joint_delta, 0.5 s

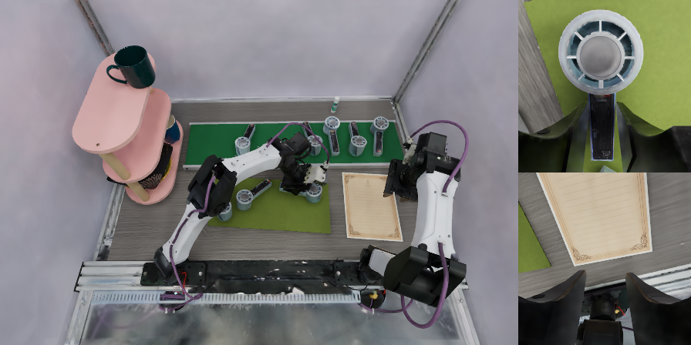R joints -22 67 66 -69 -2 -4, 197 -377 184, 32 -9 -94, -30 -96 0, 43. L joints -49 134 109 -47 28 53, 290 -110 40, -18 -52 -83, -95 30 2, 29. Camera -166 16 966, 49 2 -87, 0 -100 -2

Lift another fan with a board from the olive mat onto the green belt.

R500500500500500500501 L518444567444440361486
